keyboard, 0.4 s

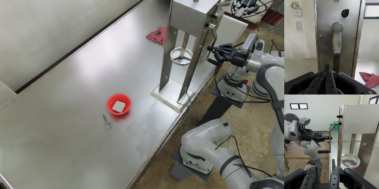R 489 574 830, -61 28 -74, -77 0 64, 30. L 320 614 630, -79 16 60, 61 0 80, 0. Camera 1198, -1 85 52, 100 1 0

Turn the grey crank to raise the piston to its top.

L> d30 r8 w39
